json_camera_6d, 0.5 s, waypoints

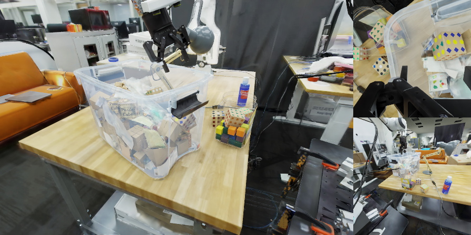R 3 -165 544, 41 84 35, -80 52 -30, 75. Camera 433, -2 -87 -49
{"arm": {"position": [0.003, -0.165, 0.544], "rotation": [0.438, 0.157, -0.885, -0.798, 0.522, -0.303], "gripper": 0.075}}

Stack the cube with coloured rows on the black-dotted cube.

{"arm": {"position": [-0.014, -0.098, 0.544], "rotation": [0.552, 0.127, -0.824, -0.734, 0.542, -0.409], "gripper": 0.076}}
